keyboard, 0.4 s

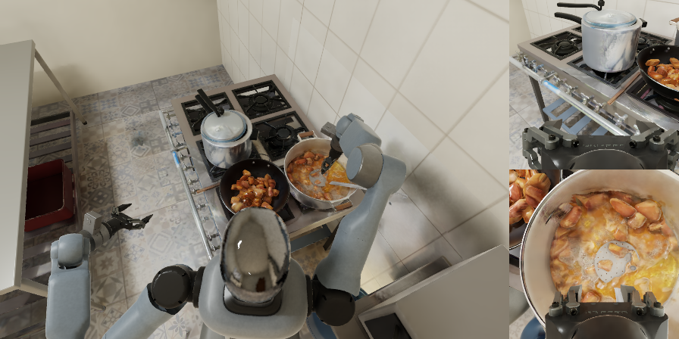R 344 994 692, -4 100 6, 67 -2 74, 56. L -427 971 473, 35 58 74, 90 1 -44, 103. Camera 1210, 2 82 57, 100 -2 0

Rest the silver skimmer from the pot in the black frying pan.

R> d40 f19 s5 k1 q3 l1
